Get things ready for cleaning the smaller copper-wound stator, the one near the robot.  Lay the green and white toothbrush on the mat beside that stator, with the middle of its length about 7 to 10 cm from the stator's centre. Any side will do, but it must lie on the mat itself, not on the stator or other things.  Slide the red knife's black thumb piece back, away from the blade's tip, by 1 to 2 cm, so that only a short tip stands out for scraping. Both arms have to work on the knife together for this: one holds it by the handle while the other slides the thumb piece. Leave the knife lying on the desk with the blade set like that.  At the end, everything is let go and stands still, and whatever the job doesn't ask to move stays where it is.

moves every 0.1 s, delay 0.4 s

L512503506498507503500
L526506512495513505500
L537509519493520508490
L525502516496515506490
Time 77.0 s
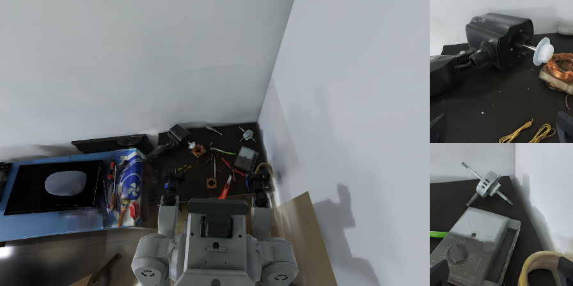C566 R577806346505532595600500495089e564800187 L449808347501534594600502498089e450800189

L529503519496518507495
L537510522493522510494
L553515525490529511494
L547508531492529513490
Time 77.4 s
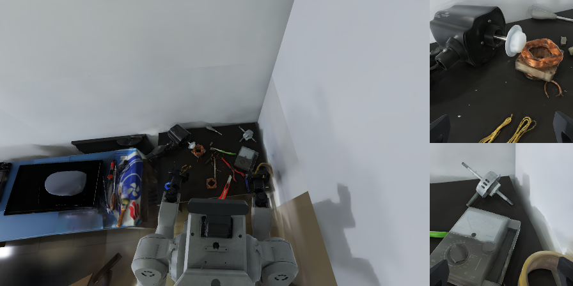C566 R577806346505532595600500495089e564800187 L460812351516541590597508479082e441801195

L545507533492529513494e451497586
L553511533490532514490e455492598
L560516534488536515493e461486611
L564517537487539517490e468480625
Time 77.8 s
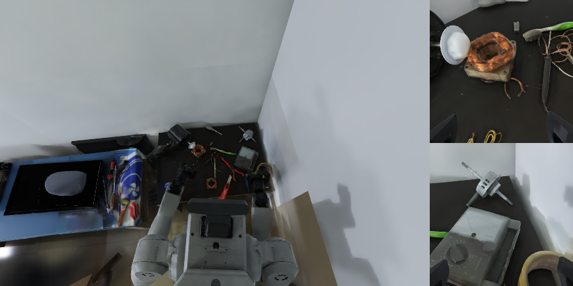C566 R577806346505532595600500495089e564800187 L475818356535552577586514451071e427803210

L570518541486543519494e477472640
L574521545484548522490e488464654
L580524549483552525493e502456667
L587526552481557527490e520447678
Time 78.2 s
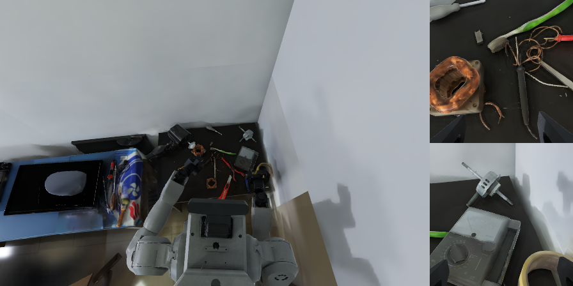C566 R577806346505532595600500495089e564800187 L489820363548561563569518430058e417802231

L592527557480562530494e539437689
L591527558480563531492e553431688
L578522554482557529495e553432672
L581521555481560531500e568426671
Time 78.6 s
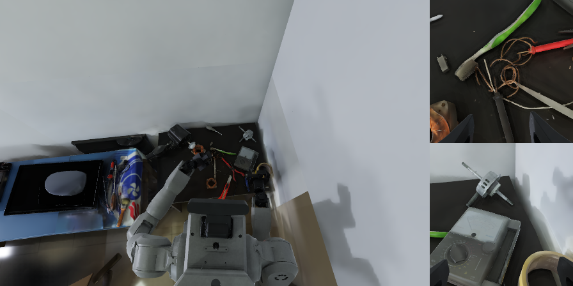C566 R577806346505532595600500495089e564800187 L502824368556569546550517415044e416800251

L573519553482557531500e575424662
L565516553484554531500e579423651
L552511548486548528500e571428633
L540506543489541526500e563434614
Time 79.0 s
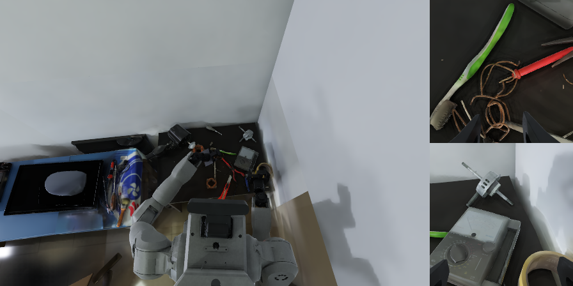C566 R577806346505532595600500495089e564800187 L515829372560575528528513405034e420797269

L529501538491534523500e554441596
L519497533493527520500e544448578
L512493529495521516500e535457561
L508491523497515512500e526467544
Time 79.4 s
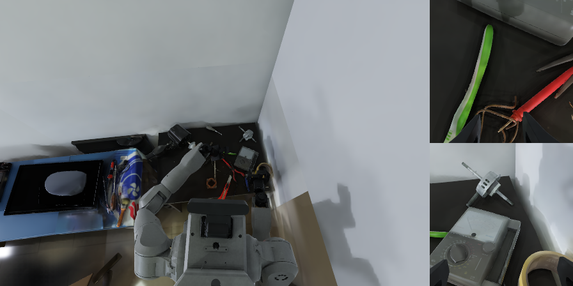C566 R577806346505532595600500495089e564800187 L528834377558581509504508400034e429791287

L505490517499509507500e517478527
L505490510501503502500
L506495500
L502504496
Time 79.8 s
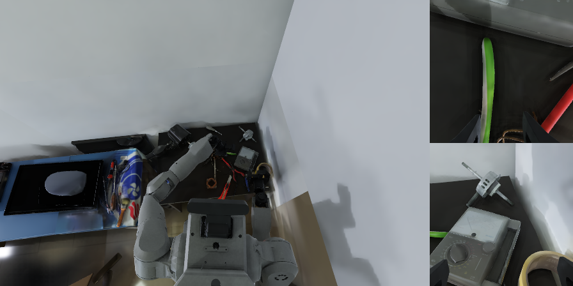C566 R577806346505532595600500495089e564800187 L533836382545589492482500402034e438782303

L502504496
L502501498
L502499499
L502499499
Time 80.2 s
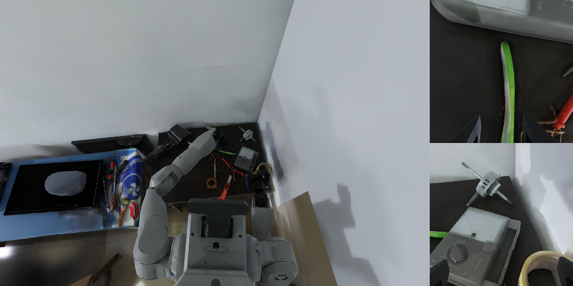C566 R577806346505532595600500495089e564800187 L534832386541591490476500403034e442777309

hold
L503501498
L505503497500499500500
L505504497
L506504497
L508504496500499500500
L508503497
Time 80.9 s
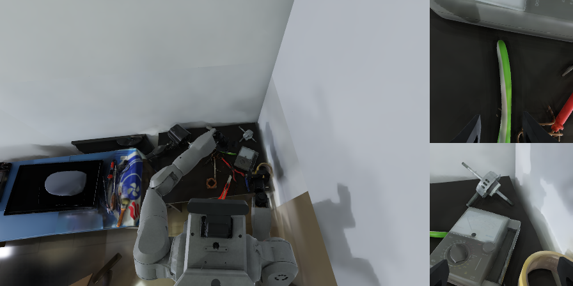C566 R577806346505532595600500495089e564800187 L534833386541591490476500403034e442777309

L507504497
L507504497500498500500
L506503497
L505505497
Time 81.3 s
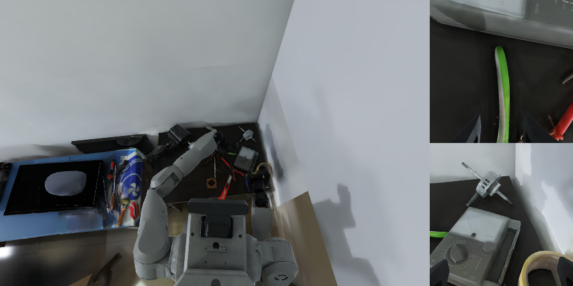C566 R577806346505532595600500495089e564800187 L536834385541591490477500403034e443778308

L504507498
L504505499
L503506499
L501507499
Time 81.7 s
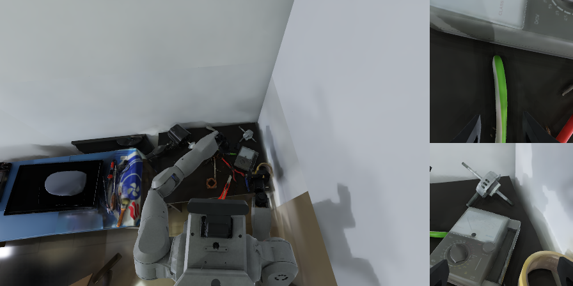C566 R577806346505532595600500495089e564800187 L538836384541591491479499402034e444779308

L500507500
L501508500
L501508500
L501507500
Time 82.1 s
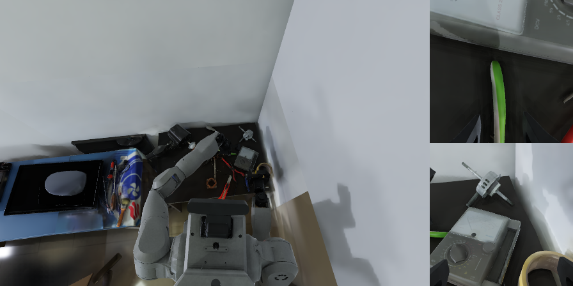C566 R577806346505532595600500495089e564800187 L539837383541591491479499402034e445779307

L501507499
L501508500
L501508499
L502508499
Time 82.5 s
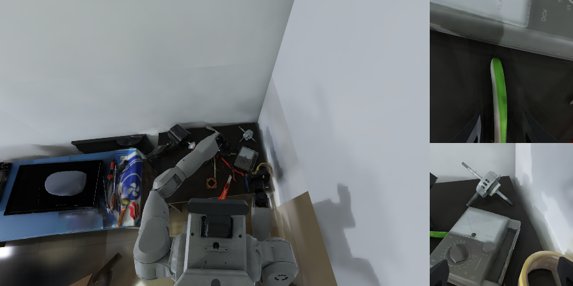C566 R577806346505532595600500495089e564800187 L539840383541591491480499402034e446780307

L502509499
L500500500
L500500500
hold
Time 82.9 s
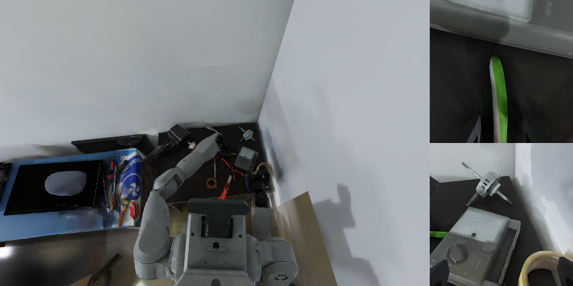C566 R577806346505532595600500495089e564800187 L539842383542590491479499402034e446780306

hold
L500500499
L500499500
L500499500500500500467
L500499500499500500467
L500499500499500500480
L500499501500500500491
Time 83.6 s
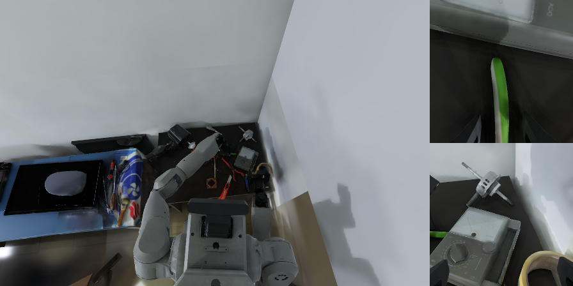C566 R577806346505532595600500495089e564800187 L539842383542590491479500402034e447780306

L499500500500500500491
L500500500500500500491
L500482500
L500464500
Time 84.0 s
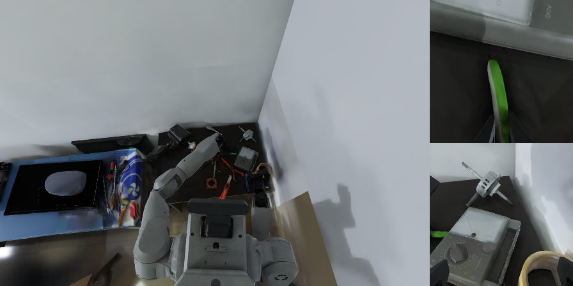C566 R577806346505532595600500495089e564800187 L539842383542590491479500402011e447780306

L500471500
L498485506
L497498503
L497503500
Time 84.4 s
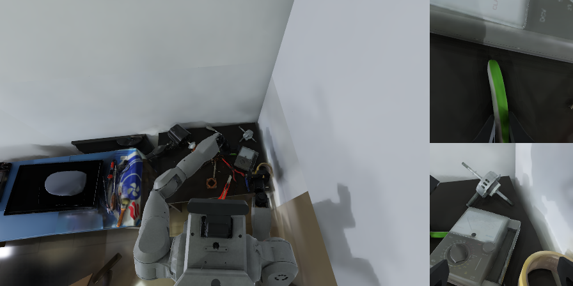C566 R577806346505532595600500495089e564800187 L539840382541591489479498402011e446780307

L499503499
hold
L501498501
L501498501
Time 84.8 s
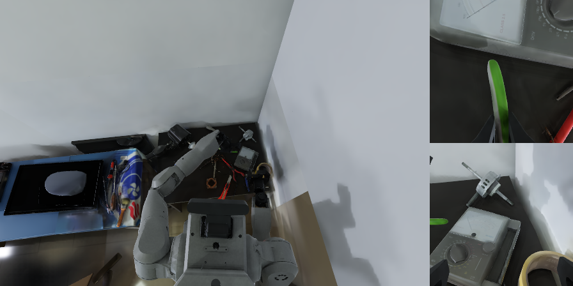C566 R577806346505532595600500495089e564800187 L540832383542590491478500402011e444778308

hold
L496490496500504500491
L492481490500508500491
L481473479500518500491
L472468473501525499491
L465470470501528499491
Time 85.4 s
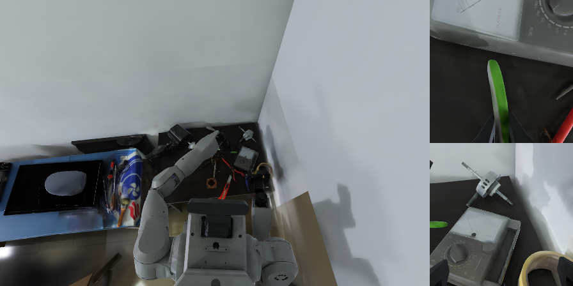C566 R577806346505532595600500495089e564800187 L539833383541591490478499402011e443778308

L463475470501528500491
L464482467501529501491
L467486465501529500491e464478503
L468490465501530500491e464475504
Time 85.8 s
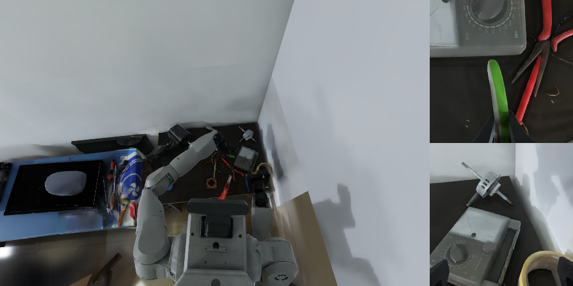C566 R577806346505532595600500495089e564800187 L533823373538590479453499412011e434775309

L463491468501530501491
L464490473501528500491
L466495469501528500491e470477500
L467502464500530500491e470474501
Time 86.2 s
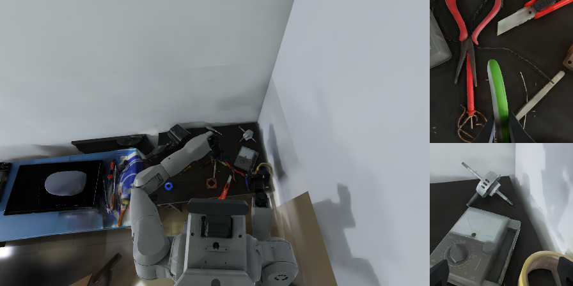C566 R577806346505532595600500495089e564800187 L520818358527590465421499439011e421769309

L465503465501530500491
L466501473502529499491
L466508469501529500491e476481496
L467519464500529501491e478480497
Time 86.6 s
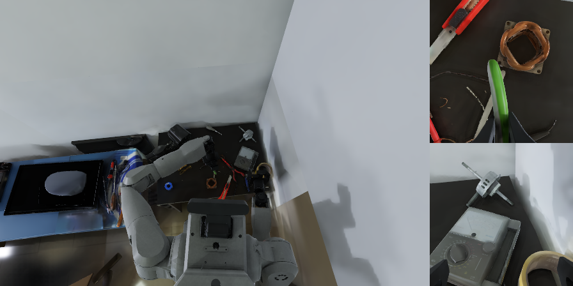C566 R577806346505532595600500495089e564800187 L507816345510590457403499476011e410762309

L467520466500529501491
L473520479502524499491
L477527479501520500491
L485533482500513500491e496495500
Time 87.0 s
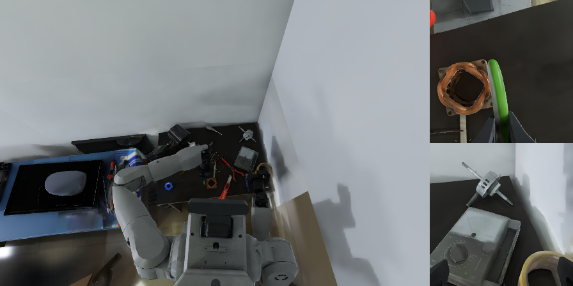C566 R577806346505532595600500495089e564800187 L493820331492590457402500518011e401756308

L490535485498509500491e500495504
L495526497500504500491
L500517512503501500491
L504513503
